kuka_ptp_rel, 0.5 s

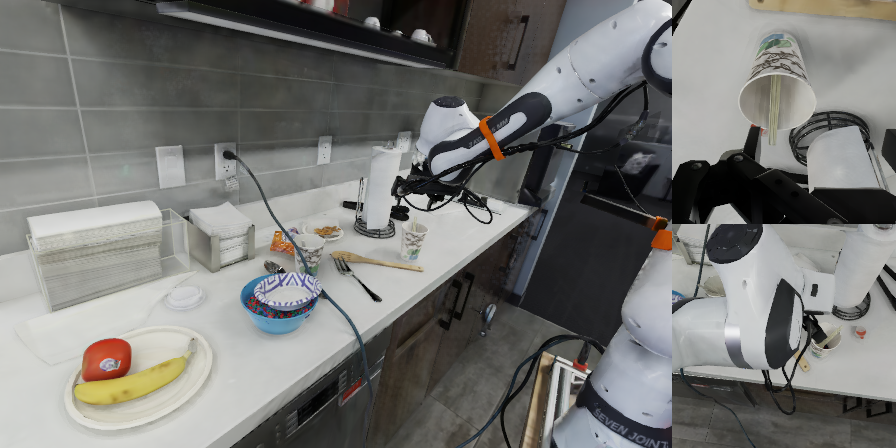R joints -19 2 -6 -128 -25 150 51, 546 -282 199, 22 -35 -91, 83 55 -1, 88. Camera 184 639 532, 52 -76 -40, -79 -60 11

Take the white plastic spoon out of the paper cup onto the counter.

PTP_REL {A1 -2.89, A2 3.00, A3 0.20, A4 2.09, A5 -1.63, A6 1.91, A7 1.41}
